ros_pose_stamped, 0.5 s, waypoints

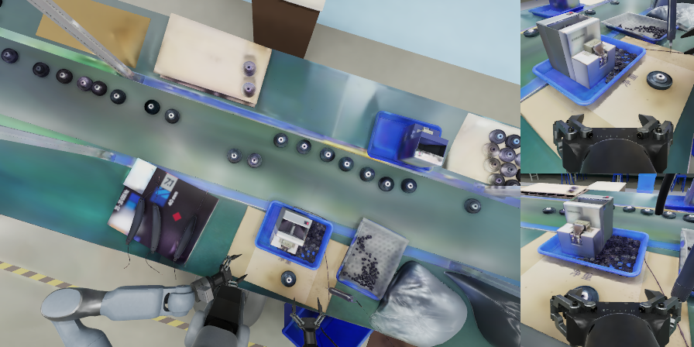R 301 -326 97, 78 23 -58, 27 -96 -1, 103. L 348 -16 87, 42 -64 -64, -84 -54 0, 92. Camera 725 27 1082, 5 1 -100, 30 -95 0
right_pose: {position: {x: 0.3007, y: -0.3257, z: 0.0974}, orientation: {x: -0.881, y: -0.117, z: -0.454, w: 0.068}}
right_gripper: {position: 0.1032}
left_pose: {position: {x: 0.3485, y: -0.0162, z: 0.0870}, orientation: {x: 0.796, y: -0.433, z: 0.372, w: 0.201}}
left_gripper: {position: 0.0925}

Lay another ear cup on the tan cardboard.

left_pose: {position: {x: 0.4519, y: 0.0698, z: 0.0934}, orientation: {x: 0.852, y: -0.306, z: 0.398, w: 0.148}}
left_gripper: {position: 0.0935}
